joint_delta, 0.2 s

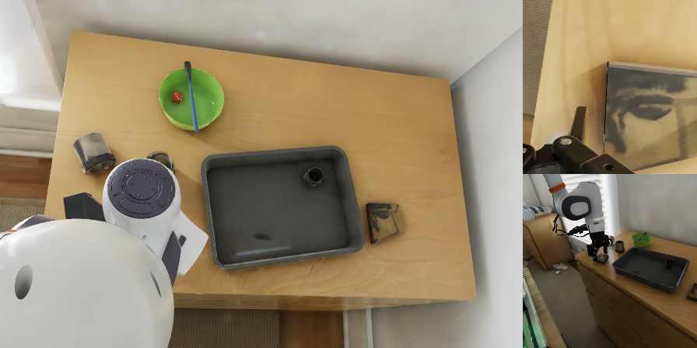R joints 14 21 -8 -148 15 169 65, 426 21 15, -1 0 -100, 96 26 -1, 84. Camera 287 4 850, 32 -20 -93, 4 -97 23

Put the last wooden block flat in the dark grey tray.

R493508508501508512497460
